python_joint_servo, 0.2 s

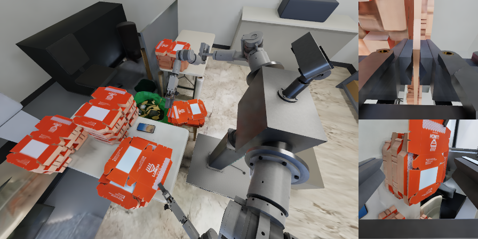R joints 156 -57 -123 -99 -87 -77 70, 451 -50 396, -1 78 -62, -1 62 78, 72. L joints 110 50 -34 -95 -63 -60 -55, 356 396 204, 84 -54 -6, 4 -4 100, 6. Camera 230 406 1051, 16 -50 -85, -96 -29 0
right.servo_j([2.715, -0.994, -2.154, -1.721, -1.524, -1.336, 1.230])
right.gripper.move(0.072)
left.servo_j([1.924, 0.865, -0.596, -1.651, -1.095, -1.042, -0.967])
left.gripper.move(0.006)

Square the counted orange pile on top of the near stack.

right.gripper.move(0.074)
left.servo_j([1.973, 1.013, -0.637, -1.718, -1.185, -1.039, -0.763])
left.gripper.move(0.000)
